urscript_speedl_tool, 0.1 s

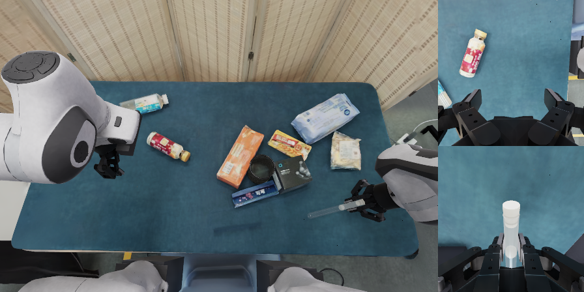R 420 795 125, -38 92 -6, 23 3 -97, 18. L -254 564 215, -2 100 0, -8 0 -100, 85. Camera 867, -2 92 39, 100 2 0

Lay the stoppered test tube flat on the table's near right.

speedl(in_tool([0.020, 0.004, 0.036, 0.00, 0.00, 0.00]), a=5) # right
rq_move(254) # right
speedl(in_tool([0.000, 0.000, 0.000, 0.00, 0.00, 0.00]), a=5) # left
rq_move(0) # left
